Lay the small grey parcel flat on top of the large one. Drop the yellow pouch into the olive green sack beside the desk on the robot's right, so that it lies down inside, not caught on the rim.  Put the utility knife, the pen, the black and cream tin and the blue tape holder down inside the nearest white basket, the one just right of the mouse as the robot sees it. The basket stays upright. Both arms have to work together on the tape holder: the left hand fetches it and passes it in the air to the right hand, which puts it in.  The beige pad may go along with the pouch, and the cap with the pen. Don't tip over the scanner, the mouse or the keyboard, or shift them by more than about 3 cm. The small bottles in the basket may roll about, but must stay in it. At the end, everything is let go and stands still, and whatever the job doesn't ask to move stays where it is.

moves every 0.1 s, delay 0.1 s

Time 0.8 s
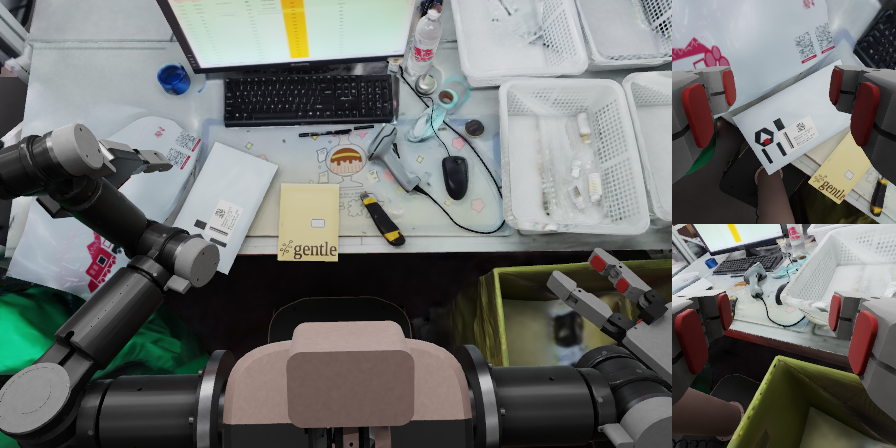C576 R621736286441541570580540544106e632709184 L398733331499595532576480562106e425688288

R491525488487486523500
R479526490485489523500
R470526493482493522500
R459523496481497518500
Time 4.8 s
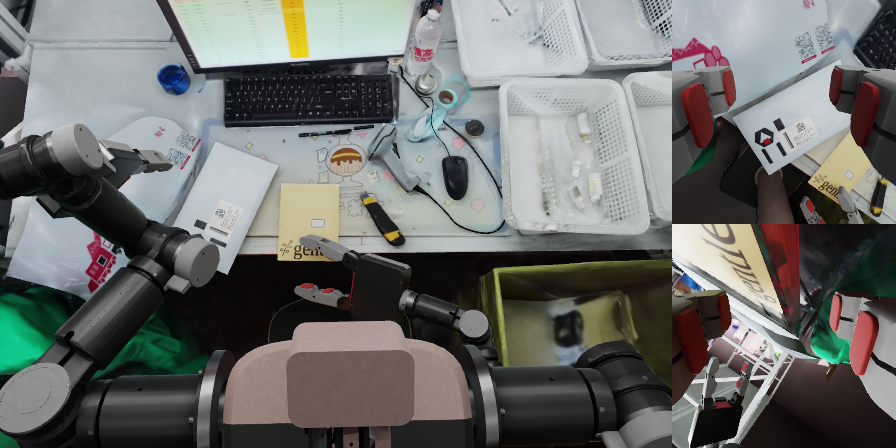C576 R481778295415540535487549414106e576729201 L398733331499595532576480562106e425688288

hold
hold
hold
hold
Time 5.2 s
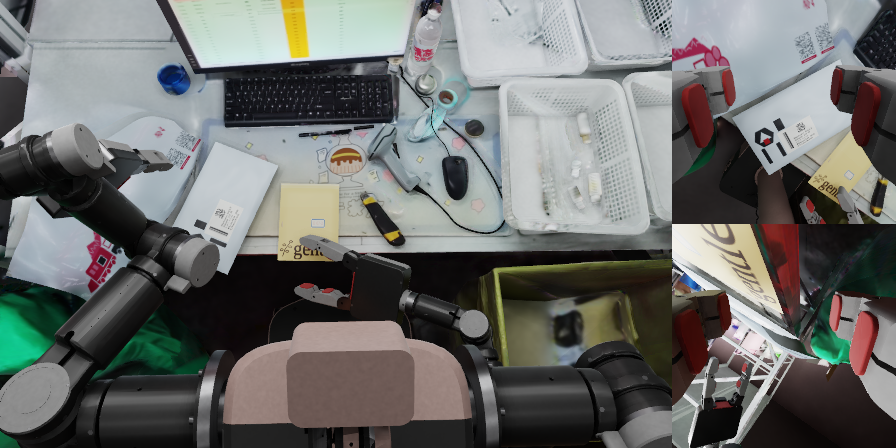C576 R481778295415540535487549414106e576729201 L398733331499595532576480562104e425688288

hold
hold
hold
R502506498
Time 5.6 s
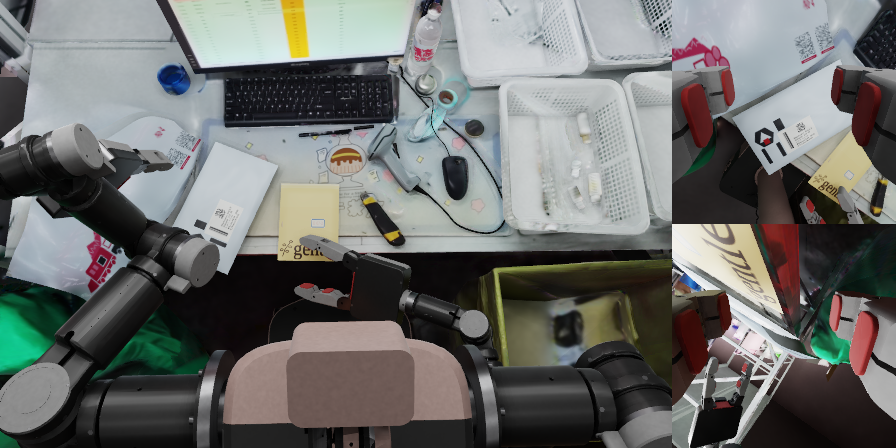C576 R481778295415540535487549414106e577729200 L398733331499595532576480562104e425688288

R503512495
R503514493e521508498
R503515493e526510499
R502510493
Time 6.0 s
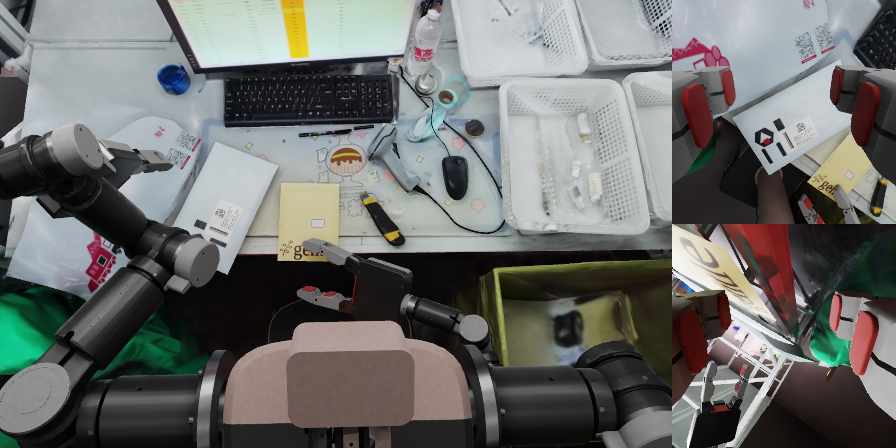C576 R482782293415539536487550414106e581730199 L398733331499595532576480562106e425688288

R501502498
R500501489
R500502479
R505499485505499498495e521499487
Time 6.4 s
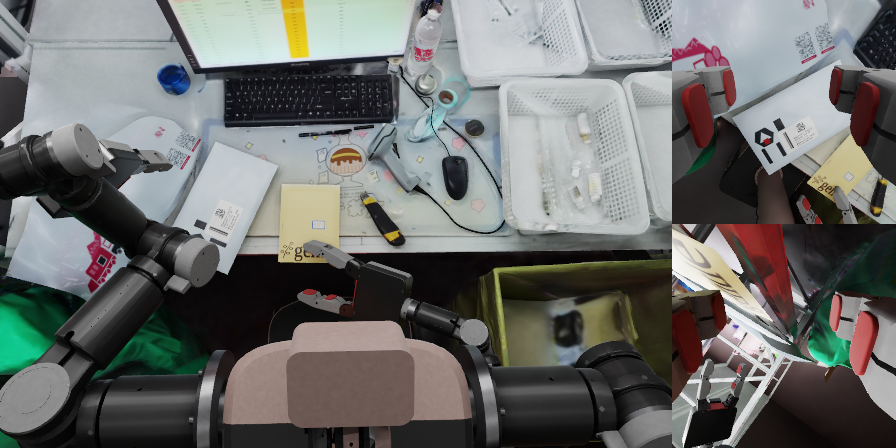C576 R483783289416540536487550414106e586731197 L398733331499595532576480562106e425688288

R509495495511497496495e528503492
R511493500516496494500
R513492503520495492492
R509494504521495491487
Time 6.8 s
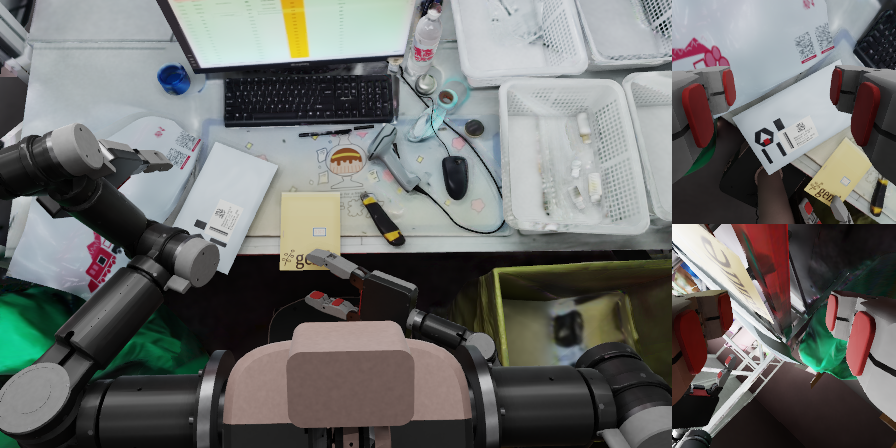C576 R488781289417538540497570428095e595731193 L398733331499595532576480562106e425688288

R506497505521496491493
R503499504521495490492
R501499505521495490494
R501500506521496491492
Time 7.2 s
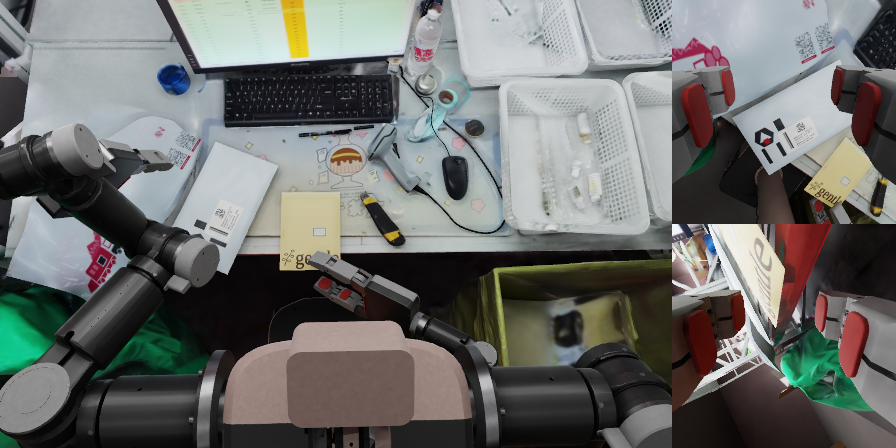C576 R490780292419535548512589456077e600730192 L398733331499595532576480562104e425688288

R501501504520496491494e498497495
R500500503515497492500e488495493
R500500504512498494500
R500500503507499497500
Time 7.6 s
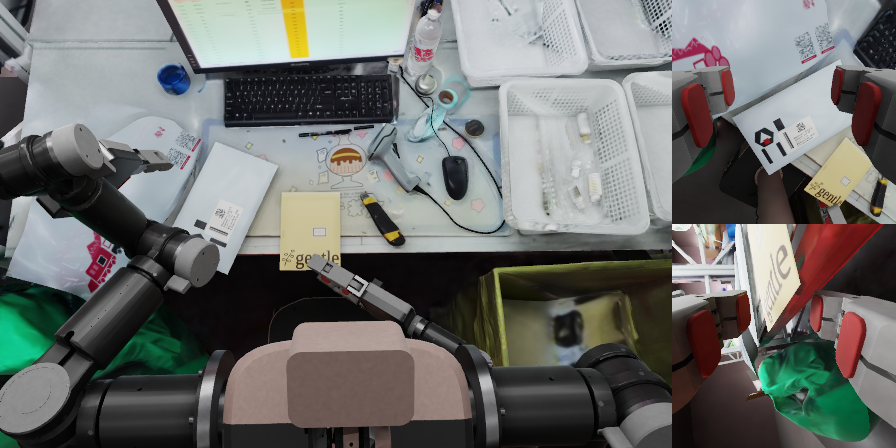C576 R490780294421531552526595483072e600730191 L398733331499595532576480562105e425688288

hold
hold
hold
hold
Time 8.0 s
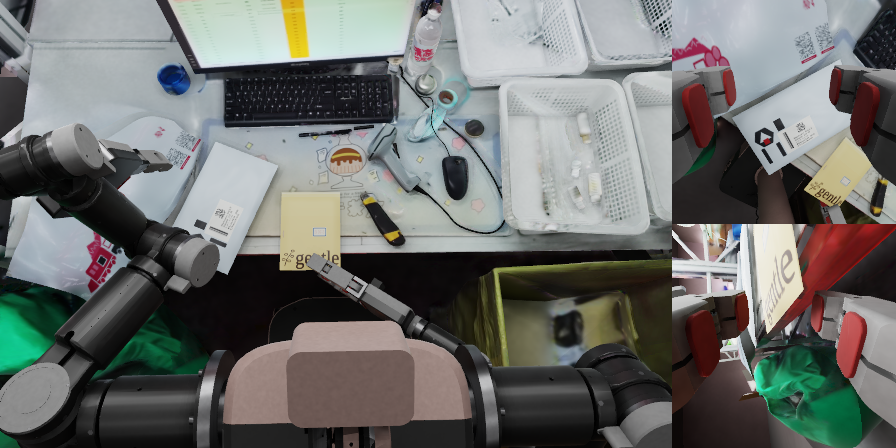C576 R490780294421531553526595483070e598729190 L398733331499595532576480562106e425688288

hold
hold
hold
hold
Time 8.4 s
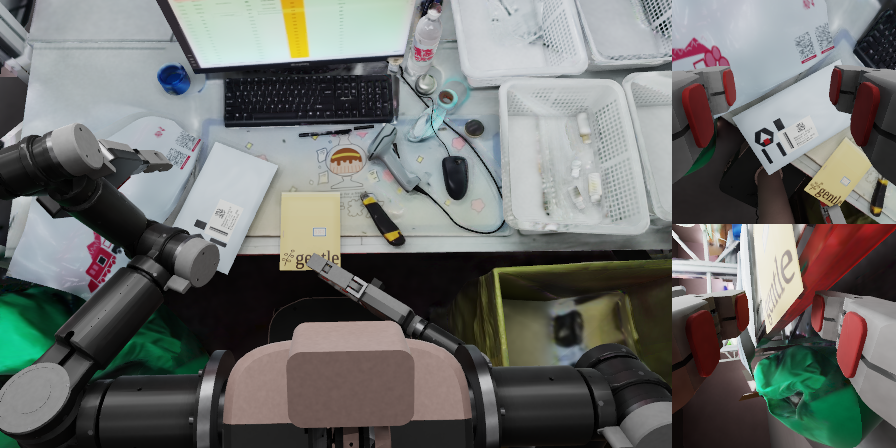C576 R490780294421531553526595483070e598729190 L398733331499595532576480562106e425688288

hold
hold
hold
hold
